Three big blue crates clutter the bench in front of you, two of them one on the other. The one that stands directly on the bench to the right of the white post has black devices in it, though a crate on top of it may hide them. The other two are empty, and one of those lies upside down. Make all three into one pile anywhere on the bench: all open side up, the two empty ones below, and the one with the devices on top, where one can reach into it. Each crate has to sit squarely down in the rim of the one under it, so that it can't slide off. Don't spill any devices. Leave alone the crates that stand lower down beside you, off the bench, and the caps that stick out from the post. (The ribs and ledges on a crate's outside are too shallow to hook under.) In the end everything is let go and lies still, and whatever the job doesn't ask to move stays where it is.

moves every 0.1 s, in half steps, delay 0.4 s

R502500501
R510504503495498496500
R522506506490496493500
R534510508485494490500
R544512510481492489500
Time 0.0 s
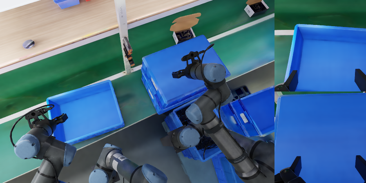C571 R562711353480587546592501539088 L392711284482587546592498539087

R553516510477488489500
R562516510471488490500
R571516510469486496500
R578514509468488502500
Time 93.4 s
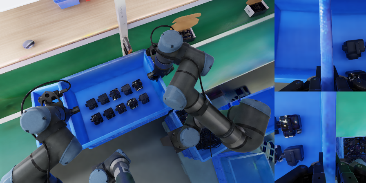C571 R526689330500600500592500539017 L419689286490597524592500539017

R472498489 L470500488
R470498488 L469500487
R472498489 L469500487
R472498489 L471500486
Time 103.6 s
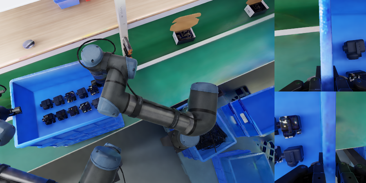C571 R460698324500600502595499531017 L350698289491596526595500531017

R502478501 L501478503
R499480502492500498490 L498476504495500497490
R499482502494500499490 L500476504495500497490
R498486504 L498482504
R500490504496500498490 L501486503496500500490
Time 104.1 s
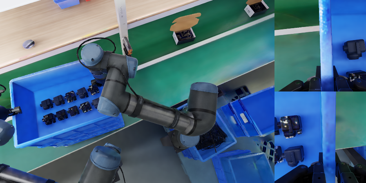C571 R460696324500600501595500531017 L351696289492597525595500531017

R500492504 L501488503
R500498504 L500494504
R498506504498500499490 L497504505498500499490
R497514505 L497510505
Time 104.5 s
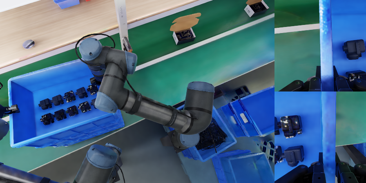C571 R460692324501600498595500531017 L351693290493597522595499531017

R497516505 L497514505
R497516505 L498512504
R500508504 L500508504
R501506503 L501506503502500501490
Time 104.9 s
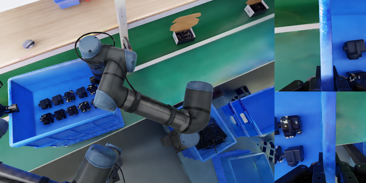C571 R460692324501600496595500531017 L351692290493598520595500531017

R502508501502500501490 L502506501504500502490
R500508500504500502490 L502506501
R500506500505500503490 L500504500505500503490
R500506500 L500504500
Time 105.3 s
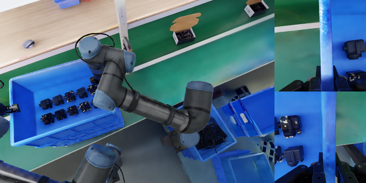C571 R460694325502600496595500531017 L350695291494598520595500531017

R501504498
R501502498502500501490 L500500500502500501490
R502502496 L501500498
R502504496504500500490 L501502498504500502490
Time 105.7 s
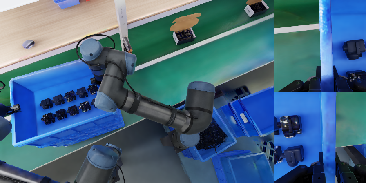C571 R460696325501600498595500531017 L350696291493597522595500531017

R502504496 L501502498
R502504496 L501502498504500502490
R502504496502500501490 L501500498
R502504496 L502502496504500502490
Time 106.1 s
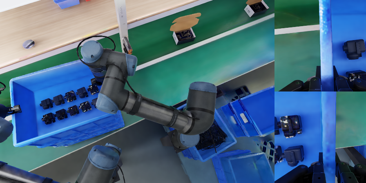C571 R460696325500600499595500531017 L350697290492597523595500531017

hold
R501502498 L501500498
R502502496502500501490 L501500498
R502504496 L502502496502502501490
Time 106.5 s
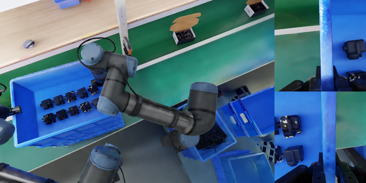C571 R461697324500600501595500531017 L351697290492597525595500531017

R502502496
hold
hold
hold
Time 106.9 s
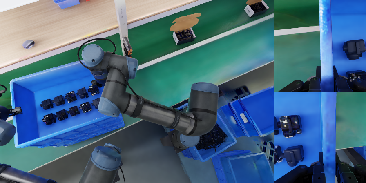C571 R461698324500600502595500531017 L351698289491596526595500531017

hold
R500502500 L500502500
R499504502 L499504502
R499502502500500500535 L499504502500498500536
R497502501500500500535 L499504502501498498536
R499500502500500500535 L500504500501500498535
R499500502500500500526 L500502500501502498524
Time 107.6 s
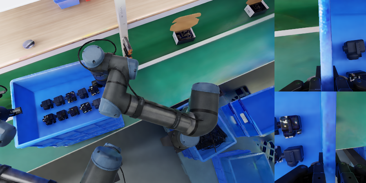C571 R461698323500600502595500531017 L351698289491596527595500530017

R499502502500500500514 L499500502500500500510
hold
hold
hold
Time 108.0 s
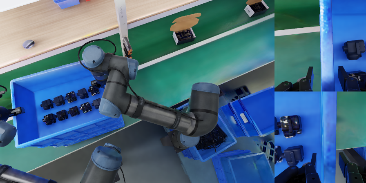C571 R461698323499600502595500531045 L351698289491596527595500531047

hold
hold
hold
hold
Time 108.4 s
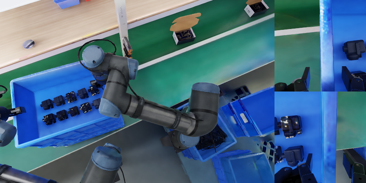C571 R461698323499600502595500531053 L351698289491596527595500531052

hold
R501456498498500499517 L500456500510500503518
R501412498498500499517 L500414500521500508518
R499382497497500501534 L502380501527500509534
R499384497497498501522 L502382501527500509521
R500428500498498499517 L503424499517500506516
R500470500498500499506 L503470499507500504500
L504500500
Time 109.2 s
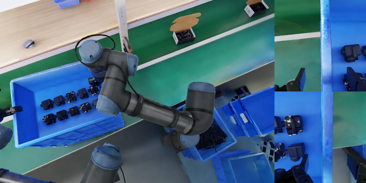C571 R461688323500600501595500531068 L351688289489593534595500531069

hold
hold
hold
hold
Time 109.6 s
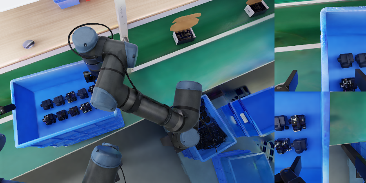C571 R461677323500600500595500532087 L351676289486589543595500531087

hold
hold
hold
hold
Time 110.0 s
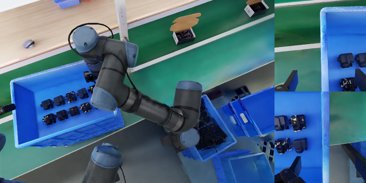C571 R461677323500600500595500531087 L351676289486589543595500531087

hold
hold
hold
hold
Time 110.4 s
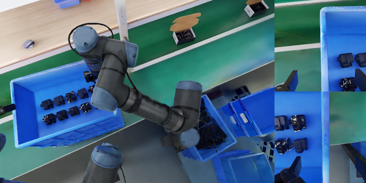C571 R461677323500600500595500531087 L351676289486589543595500531087

hold
hold
hold
hold
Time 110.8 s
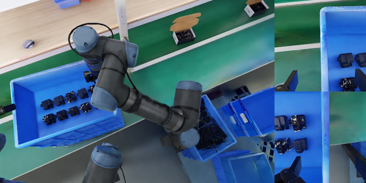C571 R461677323500600500595500531087 L351676289486589543595500531087

done
